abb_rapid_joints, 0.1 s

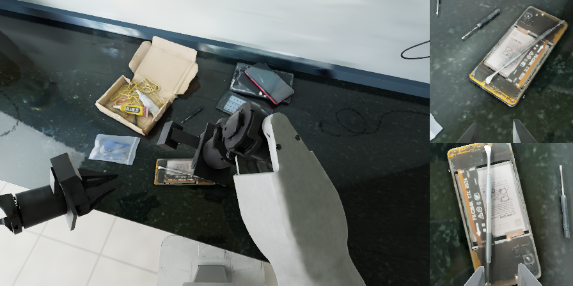R joints 9 -5 23 119 72 -41 95, 365 19 100, 8 42 -90, 98 -22 -1, 21. L joints -39 39 2 -128 9 25 37, 318 194 109, 45 -65 -61, -81 -58 1, 22. Camera 240 -15 524, 38 0 -93, 2 -100 0
T_ROB_R: MoveAbsJ [8.8,-5.3,23.0,119.1,71.6,-41.1,94.5], vmax, fine, tool0;
T_ROB_R: g_MoveTo 21.0;
T_ROB_L: MoveAbsJ [-39.2,38.9,2.1,-127.6,8.9,24.7,37.3], vmax, fine, tool0;
T_ROB_L: g_MoveTo 21.8;

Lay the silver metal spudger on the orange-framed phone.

T_ROB_R: MoveAbsJ [8.4,-5.8,22.7,120.1,72.1,-41.4,95.4], vmax, fine, tool0;
T_ROB_R: g_MoveTo 22.6;
T_ROB_L: g_MoveTo 22.7;
